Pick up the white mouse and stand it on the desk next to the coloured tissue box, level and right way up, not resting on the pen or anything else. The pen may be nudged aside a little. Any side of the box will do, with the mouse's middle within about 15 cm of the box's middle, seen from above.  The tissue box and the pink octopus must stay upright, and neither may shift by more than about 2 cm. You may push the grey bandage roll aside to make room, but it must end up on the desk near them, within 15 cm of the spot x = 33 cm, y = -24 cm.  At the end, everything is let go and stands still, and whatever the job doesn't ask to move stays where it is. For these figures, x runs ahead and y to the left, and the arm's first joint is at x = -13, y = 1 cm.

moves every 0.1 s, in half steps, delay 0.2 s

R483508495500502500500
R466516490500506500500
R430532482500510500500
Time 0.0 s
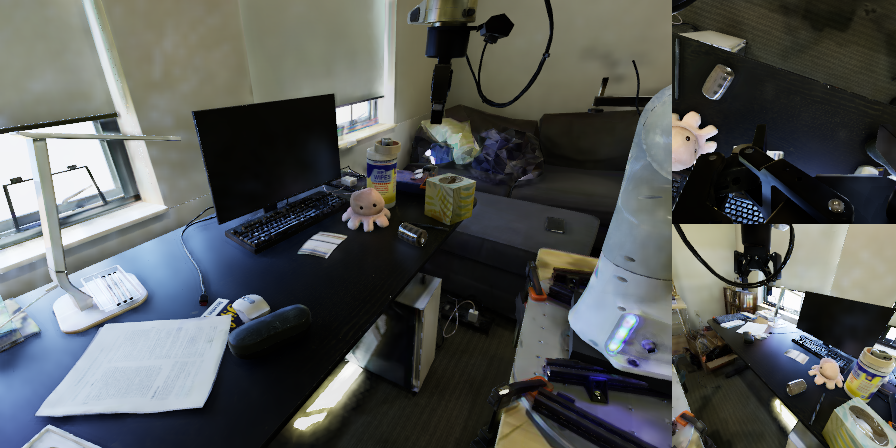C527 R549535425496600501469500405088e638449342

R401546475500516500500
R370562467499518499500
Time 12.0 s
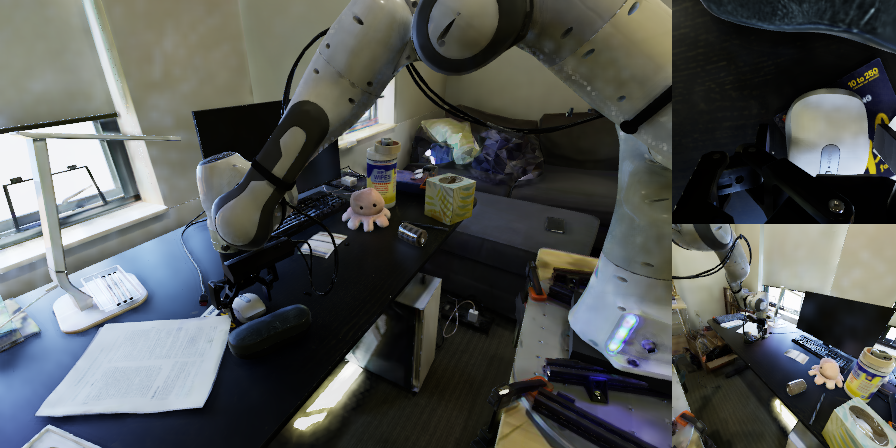C527 R447628398502600500425502434085e539494373

R490504502500498506500
R492504500
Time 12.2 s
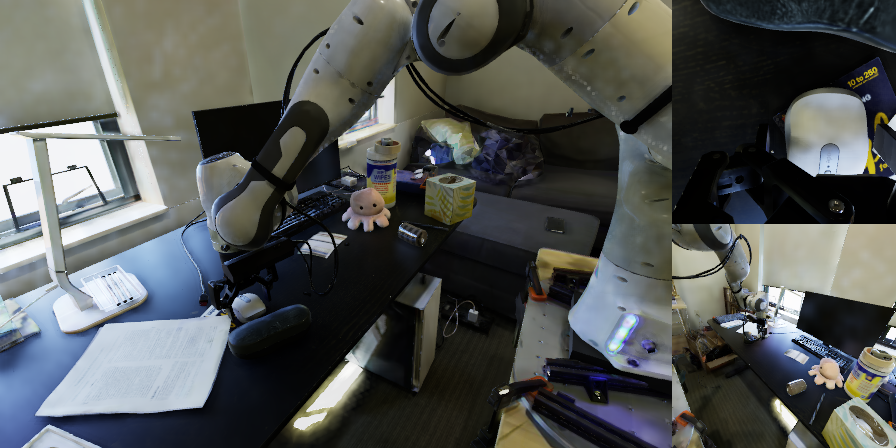C527 R446628398502600500425501434085e539494373

R496504499
hold
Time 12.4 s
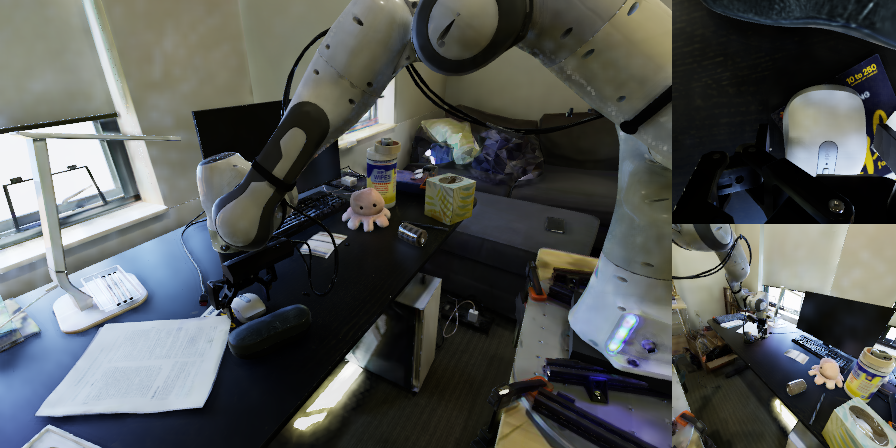C527 R445628398501600501426501433085e539494373

hold
hold
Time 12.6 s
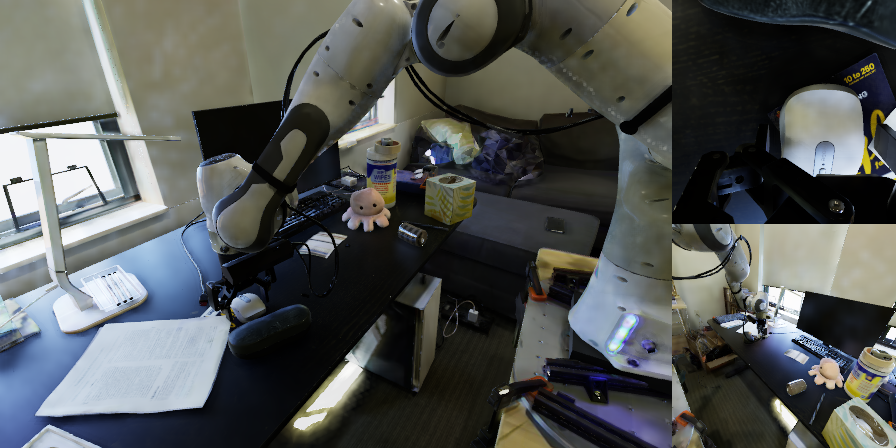C527 R445628398500600500426500433085e539494373

hold
hold
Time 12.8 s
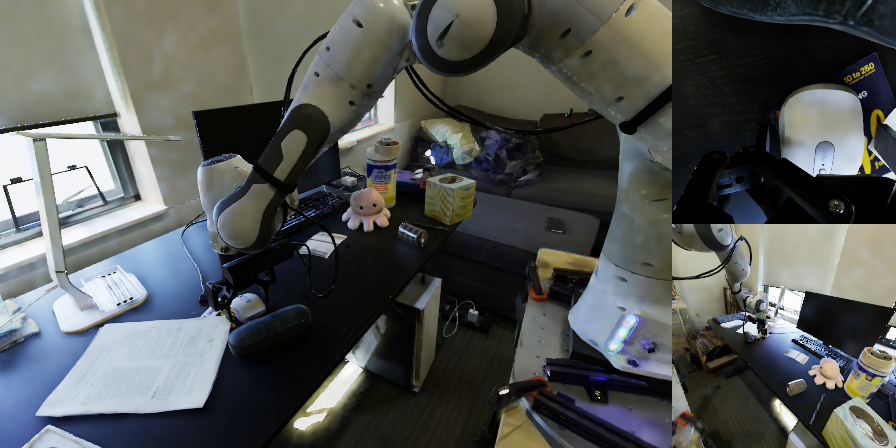C527 R445629398500600500426500433085e539494373

hold
hold
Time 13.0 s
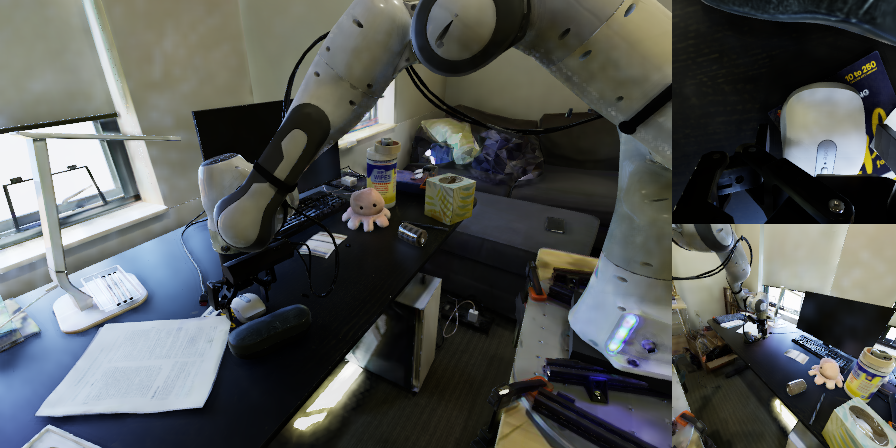C527 R445629398500600500425500433085e539494374

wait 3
R503498500500498500460
R503498500500498500460
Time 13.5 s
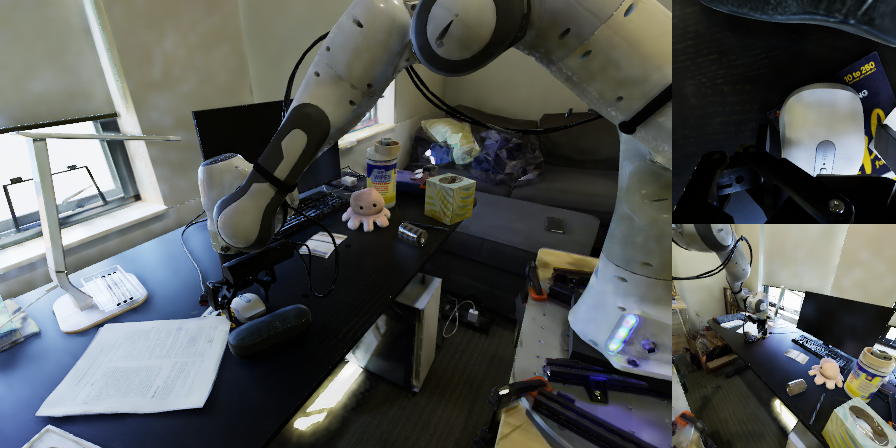C527 R445629398500600500426500433084e539494374

R503498500500498500460
R503498500500500500460
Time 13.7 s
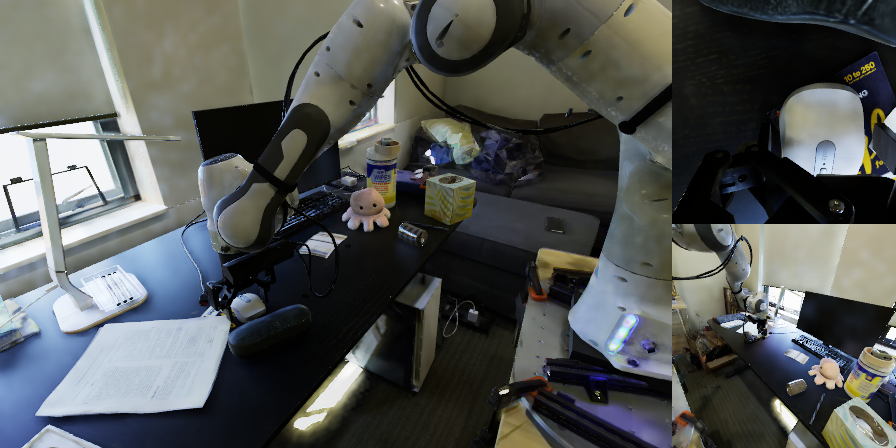C527 R445629398500600500426500433072e539494374

R504500501501500499460
R504500501501500499460
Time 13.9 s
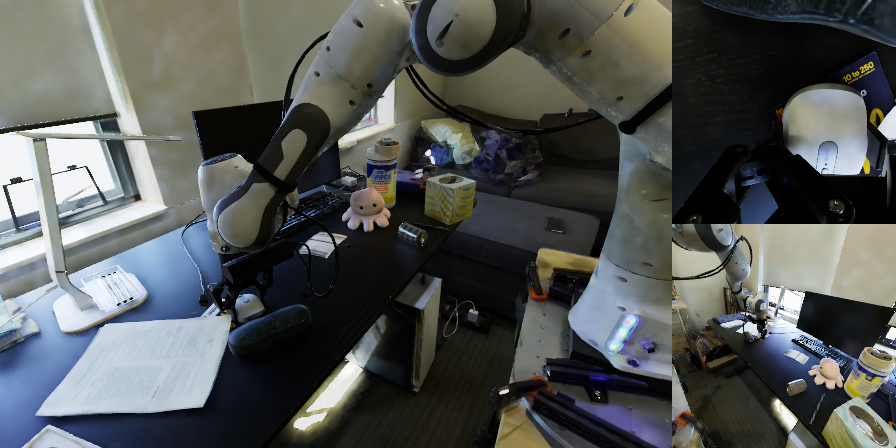C527 R445628398500600500426500433063e539494374

R504498501501500499460
hold
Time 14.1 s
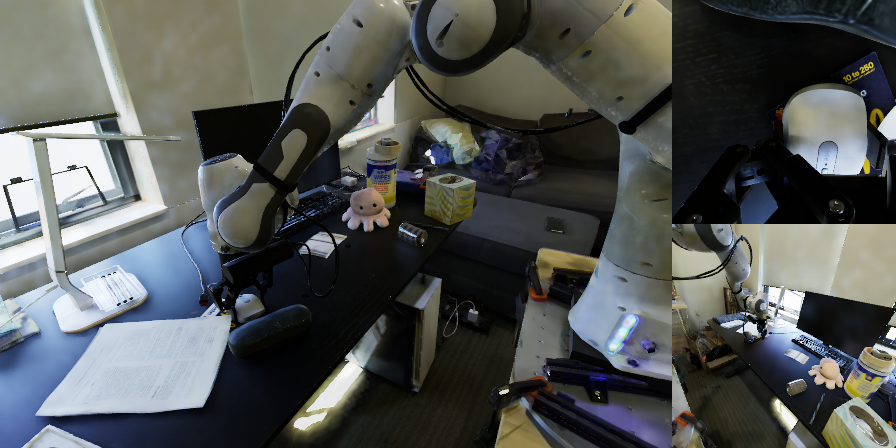C527 R445628398500600500426500433063e539494374

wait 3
R501484501
R499470501
R493440502
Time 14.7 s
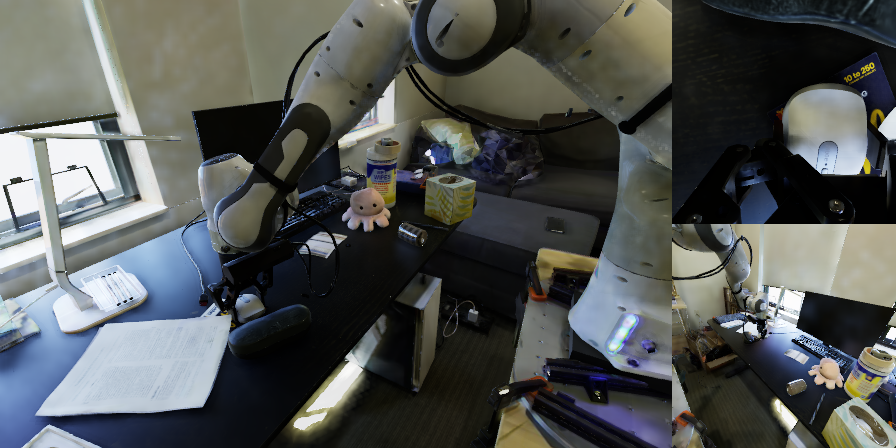C527 R445628398500600500426500433063e539494374

R489414503
R499384513500506497490
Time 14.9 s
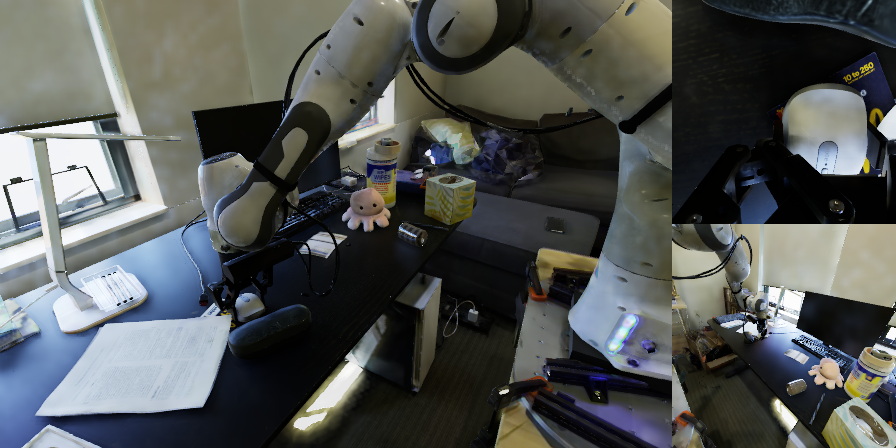C527 R444625398499600500426499433063e540492373

R509362522500510497490
R547368549500518497490
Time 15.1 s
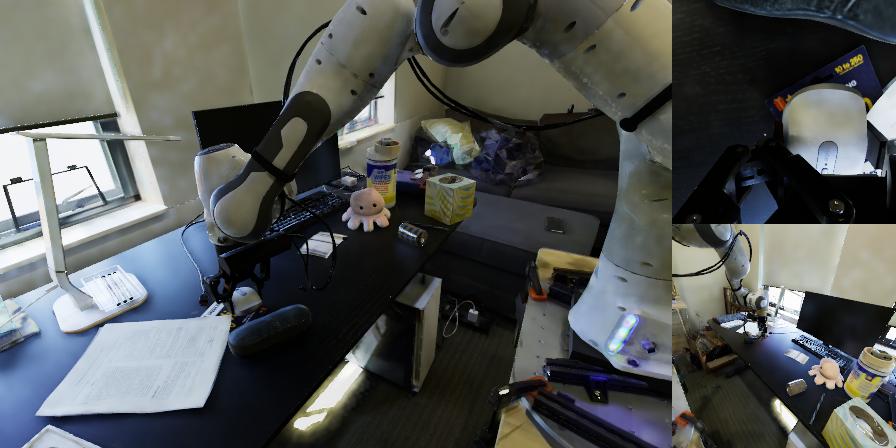C527 R443617399499600501426500433063e542489373

R582382567499526499490
R617412586496530499490
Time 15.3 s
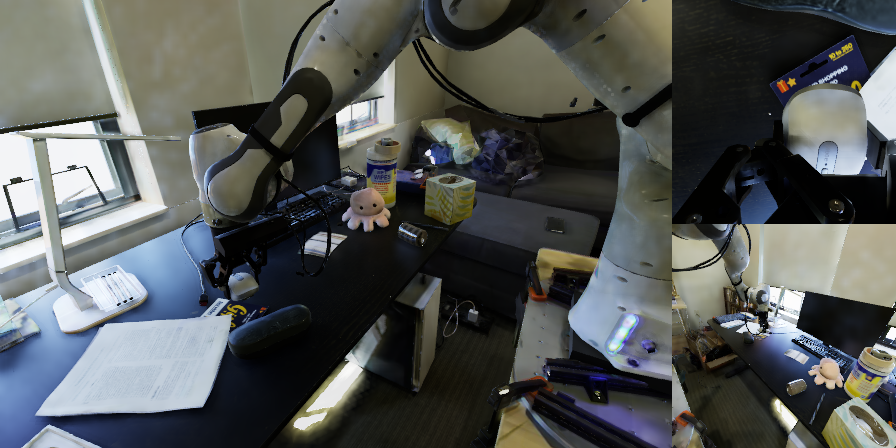C527 R445608404499600502424501435063e545483373

R638436592494532497490
R644448594494534500490
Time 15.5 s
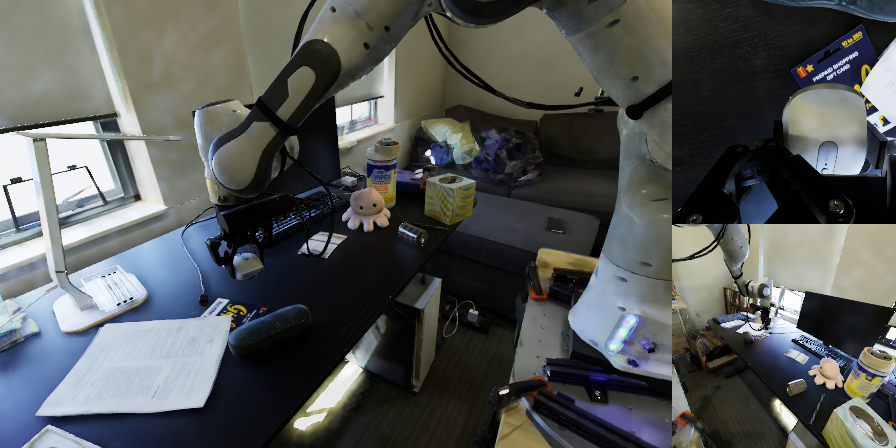C527 R451602409500600502421501439063e549478374

R640452590496532502490
R633452589496532504490
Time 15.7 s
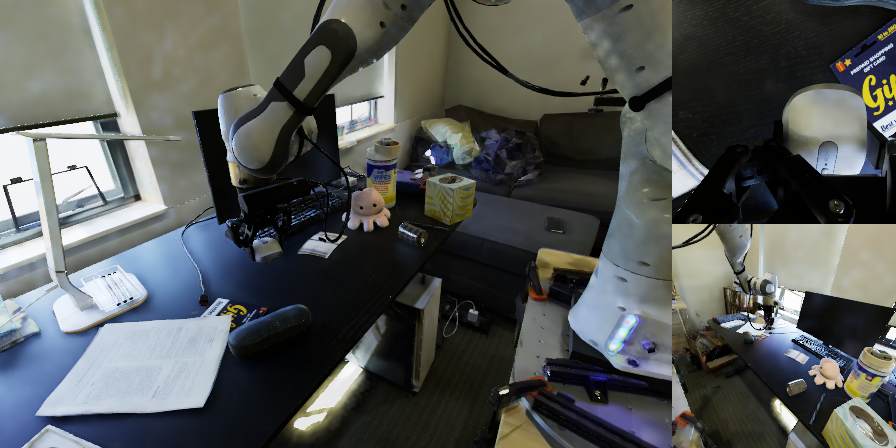C527 R465598420502600502415503448063e556470376

R628452588497530506490
R624452589496530507490
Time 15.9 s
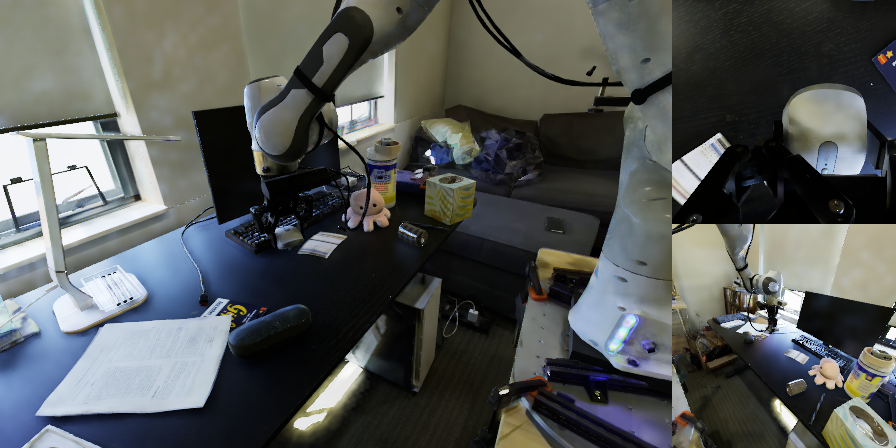C527 R473596426503600501412503453063e560467377

R623454591498528509490
R622456595499528507490
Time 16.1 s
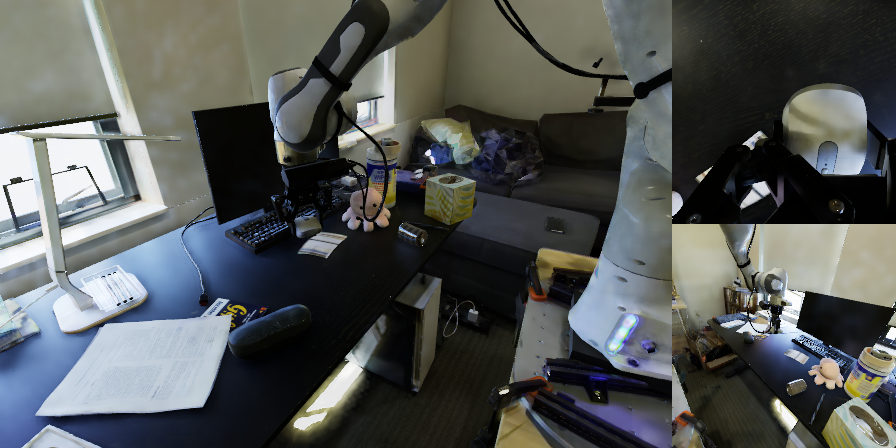C527 R484594434503600501408503460063e565463378

R619458598499528507490
R616462598499528507490
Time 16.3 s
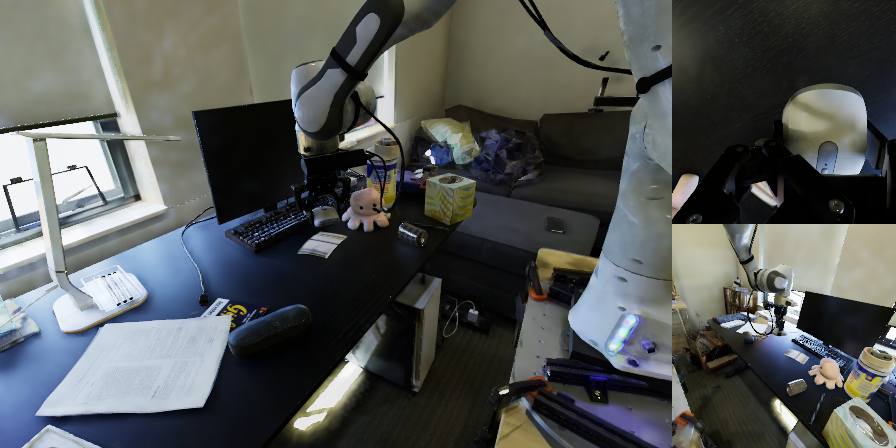C527 R495591442503600501405503467063e570460379

R613464601499528507490
R613468604500528508490
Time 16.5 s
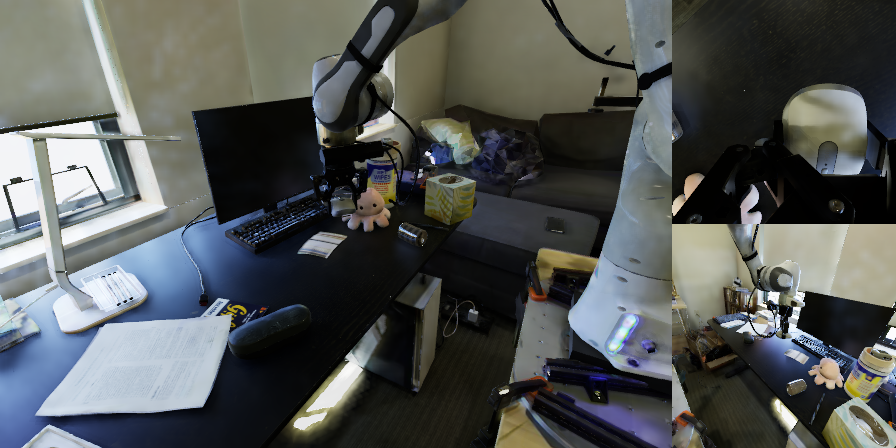C527 R508589452503600500403503477063e576457381

R611472607500528508490
R611476610499528507490
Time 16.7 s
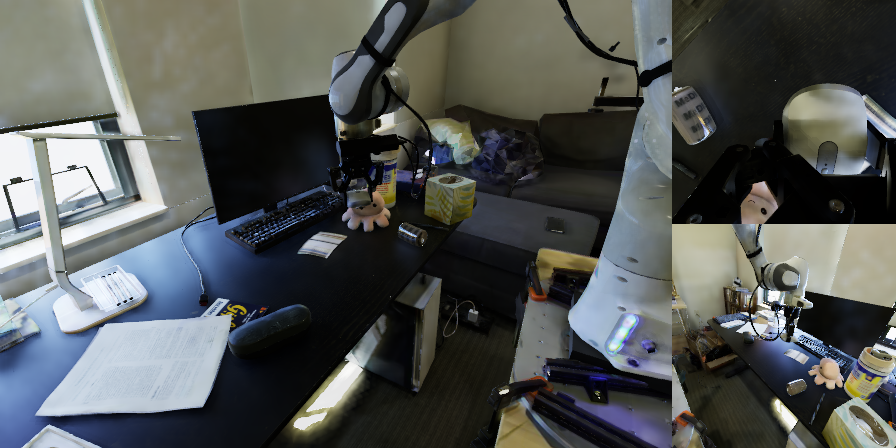C527 R518587460503600500401503484063e579456382

R610478611499528507490
R610482614500528506490
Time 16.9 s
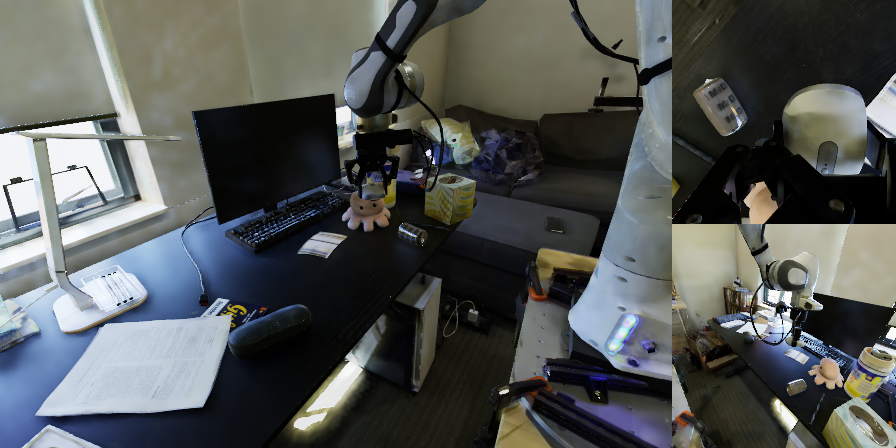C527 R526586466503600500401503490063e581456383

R608484616500528506490
R606488621500528506490
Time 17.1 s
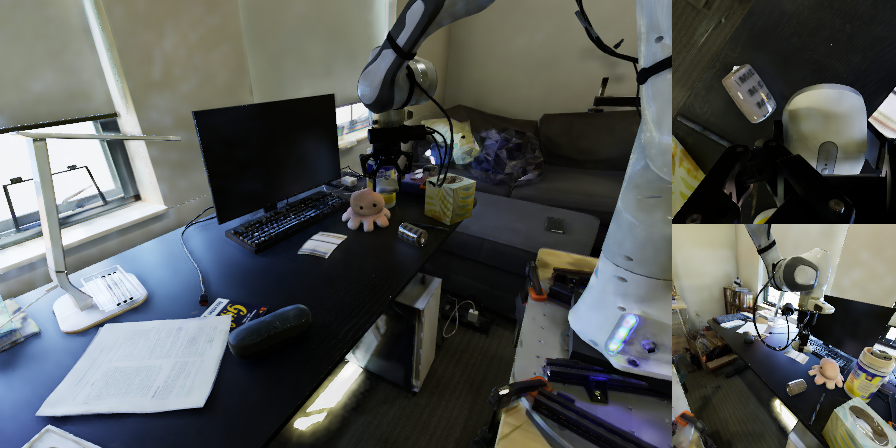C527 R537586474502600500400502497063e584456385

R603492627499528504490
R603498633499528504490
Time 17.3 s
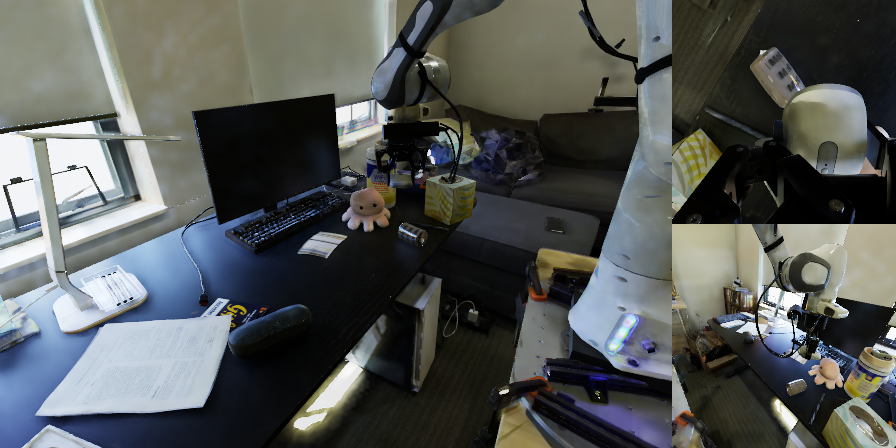C527 R547585481501600501400501505063e586456388

R602504637499526501490
R602508640499526501490
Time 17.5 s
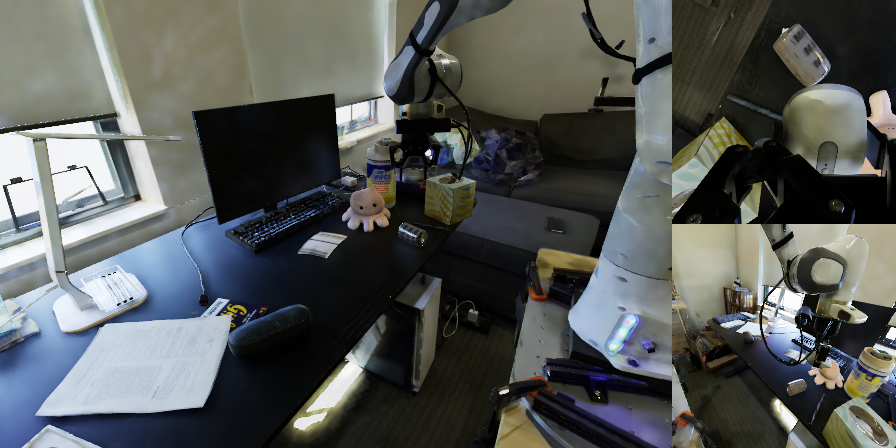C527 R560584491500600501401500515063e587457392

R602510643499526501490
R604510644499526501490
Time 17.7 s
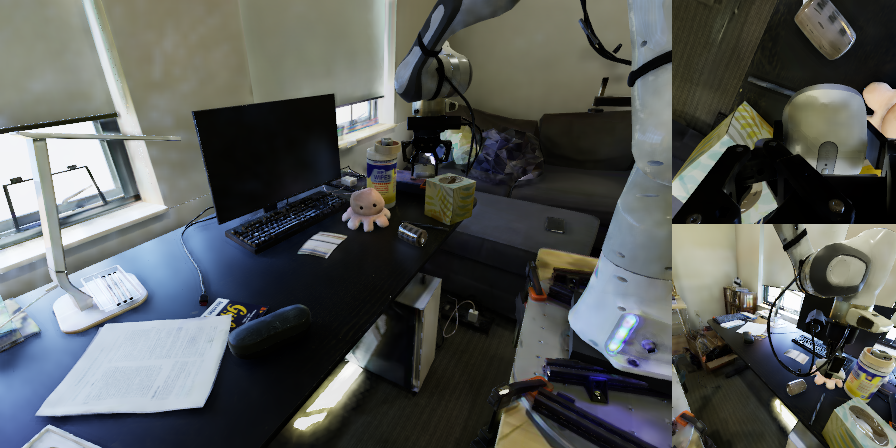C527 R570585499501600501403500522063e588460396

R604512647499526501490
R604512647497526503490
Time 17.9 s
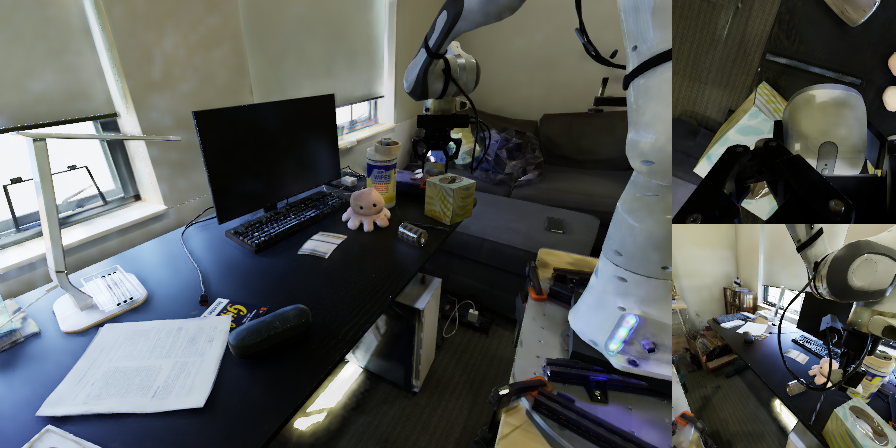C527 R577585505501600501404500528063e589462400

R604512650497526503490
R595514642499526501490
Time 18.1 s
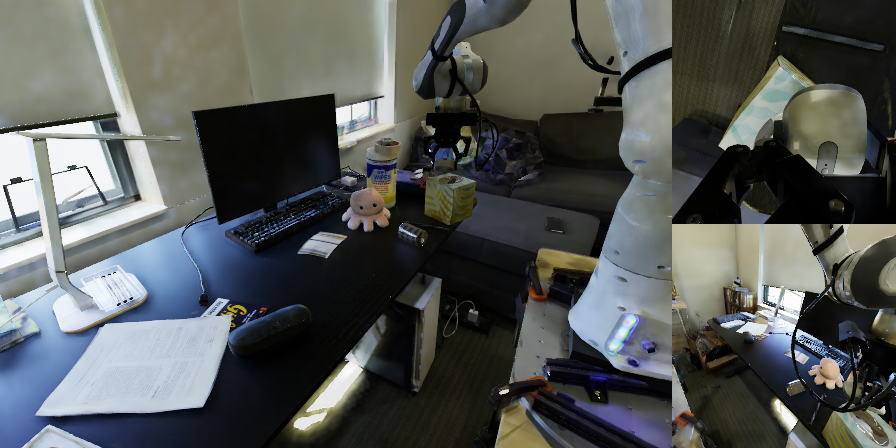C527 R587586514501600501407501536063e590466406

R586514634499524501490
R564514616500520503490
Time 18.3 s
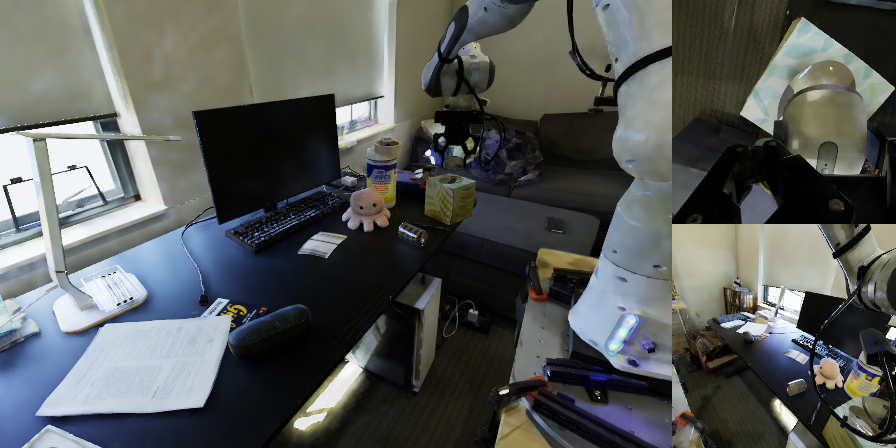C527 R599586524501600500410501544063e593473414

R548512604500518503490
R528510585500512503490
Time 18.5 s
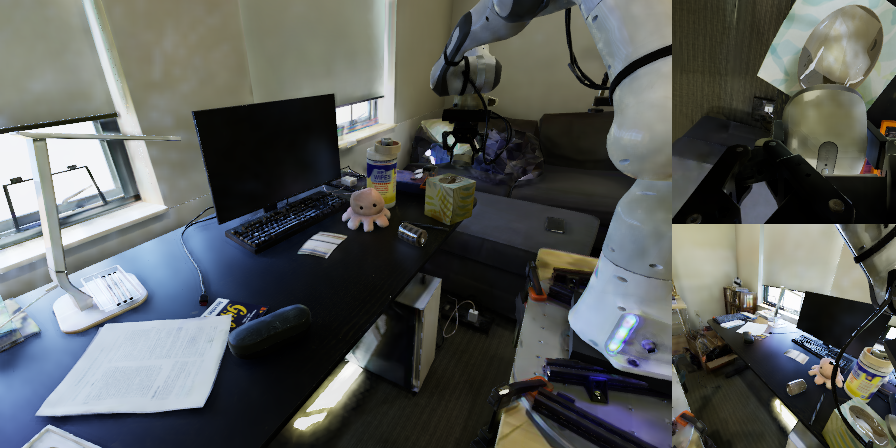C527 R605587529501600500412501548063e594476417

R516508572499508501490
R502506557
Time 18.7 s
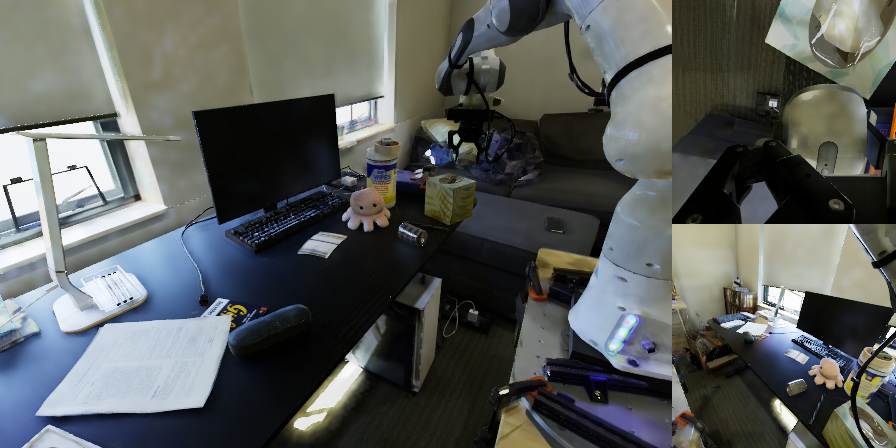C527 R610588534501600500414501551063e596480421

R492504547
R486502539
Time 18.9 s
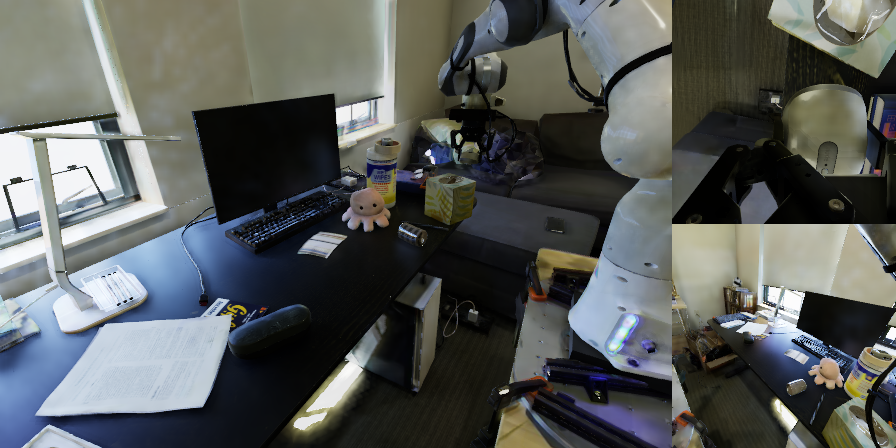C527 R612588537501600500414501552063e597483423

R483502530
R481500526
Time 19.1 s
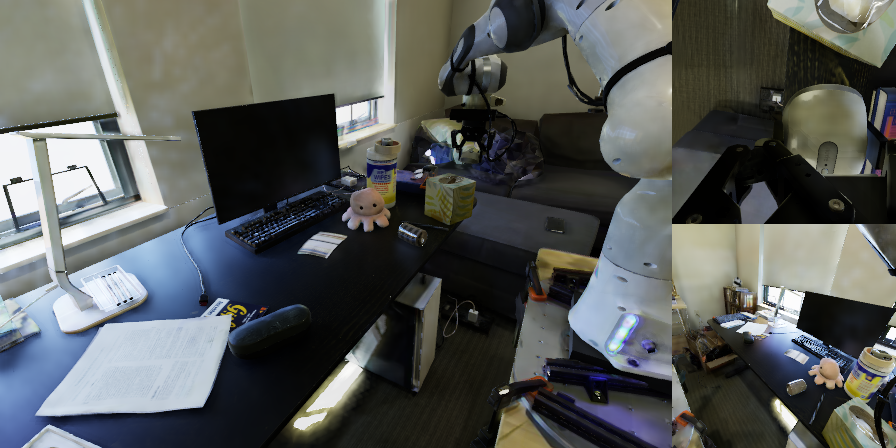C527 R613588538502600500414502552063e598485424

R481500523
R483500522
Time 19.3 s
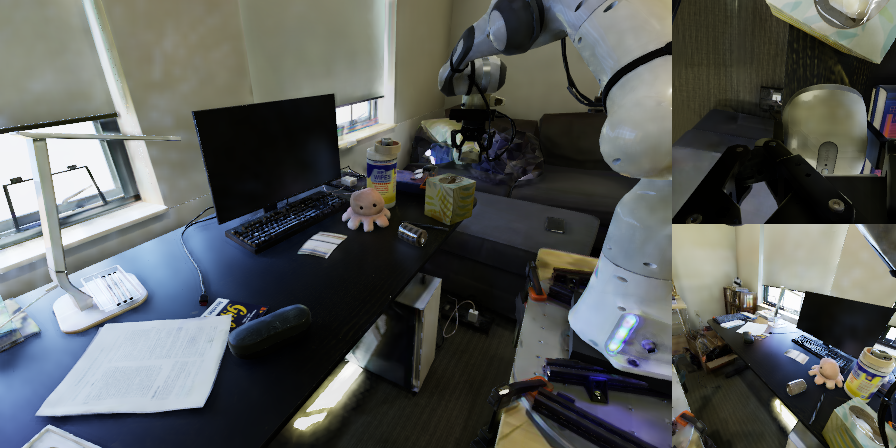C527 R613588539502600500414502552063e598486424

R483500522
R485500522
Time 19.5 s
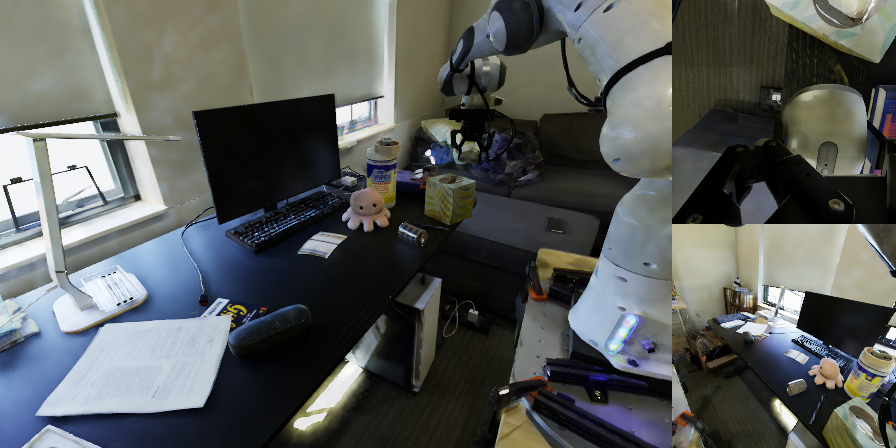C527 R612589539501600499415502552063e598486425

R488494522
R491490519
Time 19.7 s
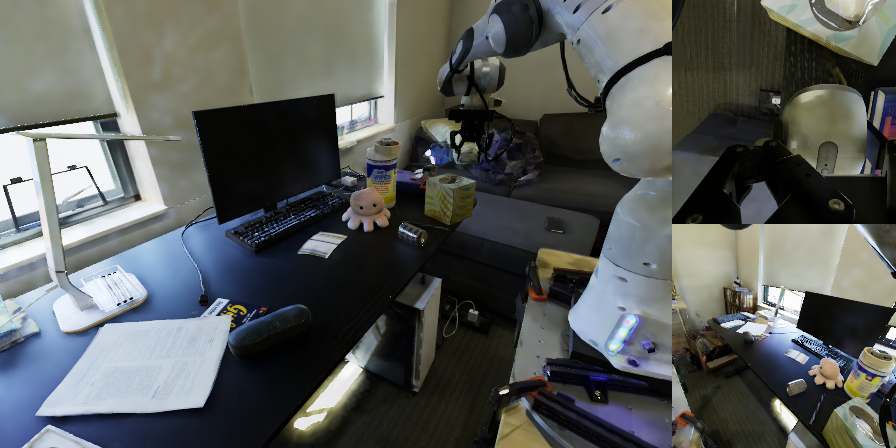C527 R612590539501600498415501553063e598487425

R493488513
R496490507
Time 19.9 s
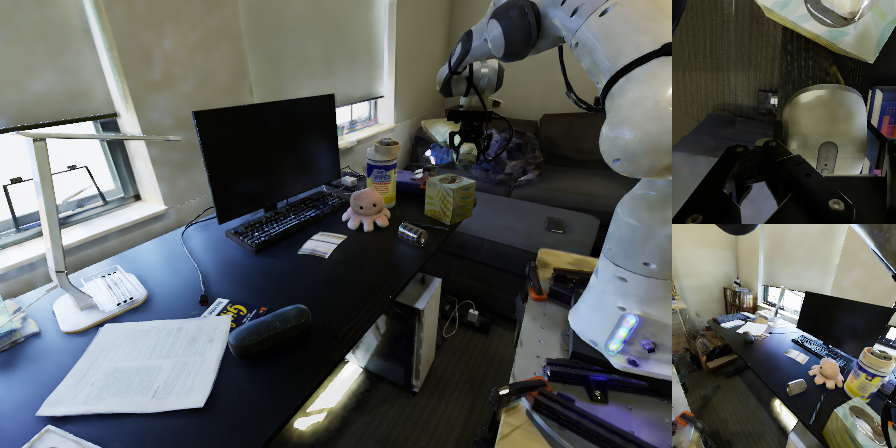C527 R611590541500600499415501553063e598489426

R499494501
hold
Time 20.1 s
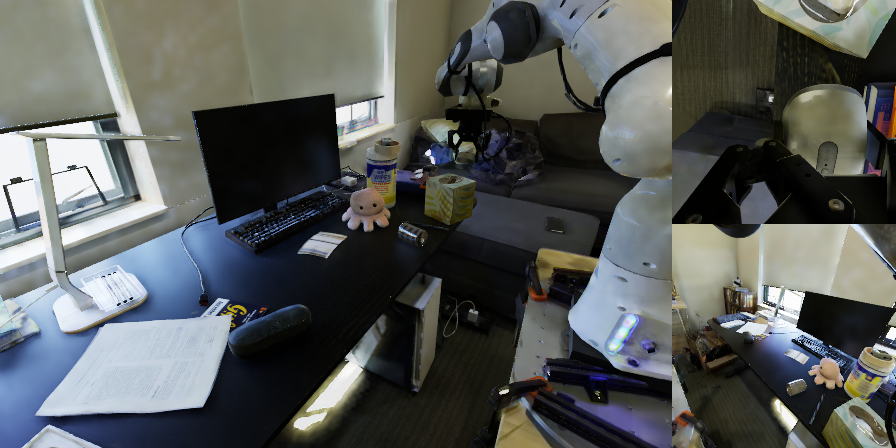C527 R610589542500600500415500553063e598489426

hold
R498502496
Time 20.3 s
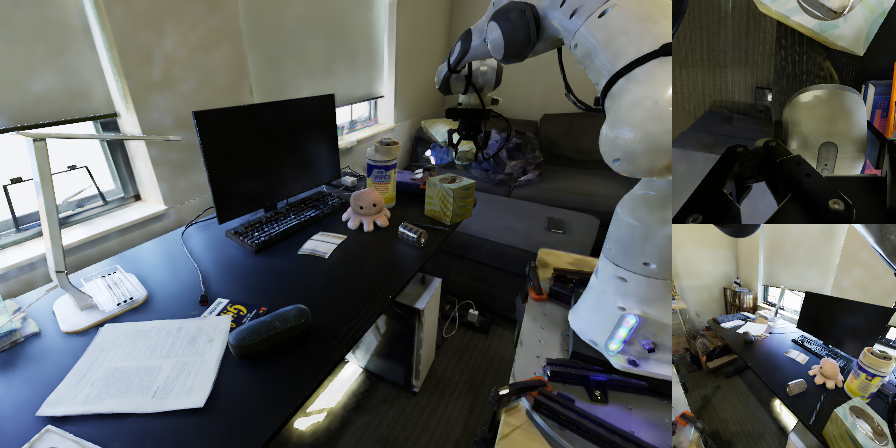C527 R611588542500600500415500553063e598489426

R498502496
R498502496
R498502496
R498500496
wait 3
R496518499
R494534503
R493562507
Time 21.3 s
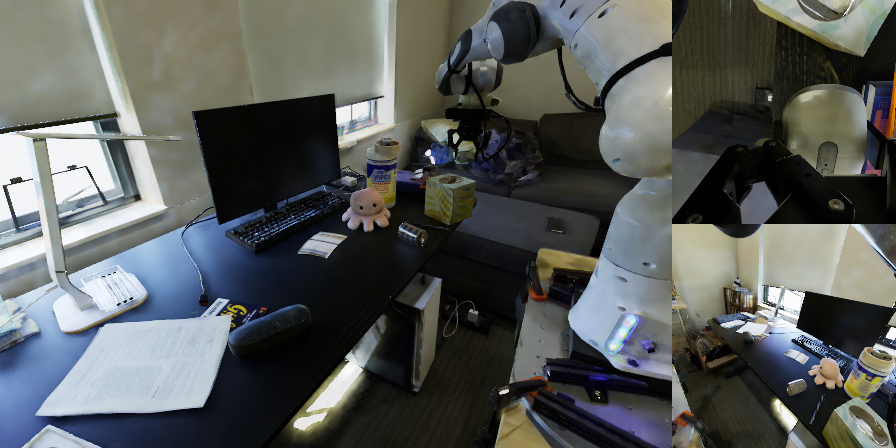C527 R610589541500600499415501552063e598489426

R498584514
R501598517
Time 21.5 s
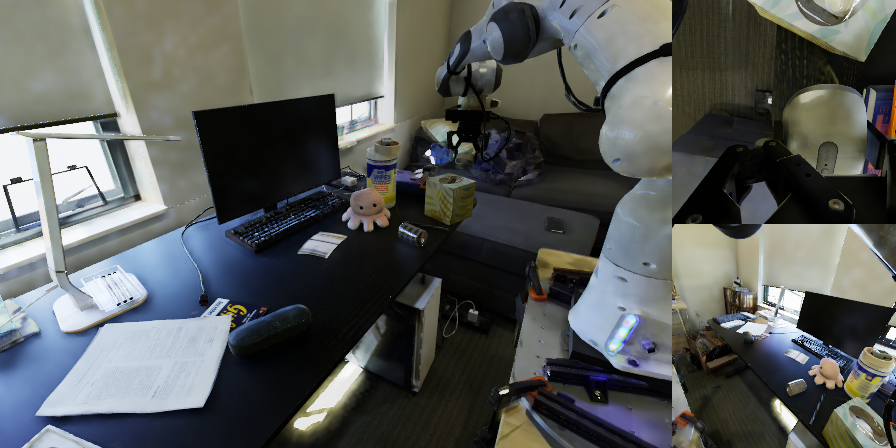C527 R609592540500600498415501552063e598490427

R504604520
R505602521506498500490
